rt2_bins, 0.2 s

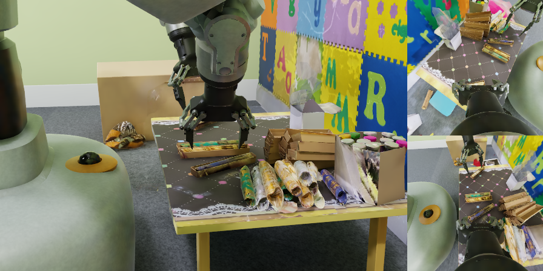R 414 -63 58, 8 52 -85, 99 -16 -1, 81. L 450 225 52, 18 -35 -92, -88 -47 1, 101. Camera 229 -835 332, 20 93 -30, 98 -21 0

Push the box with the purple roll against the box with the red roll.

0 138 130 125 121 129 173 4 129 149 127 139 133 147 1
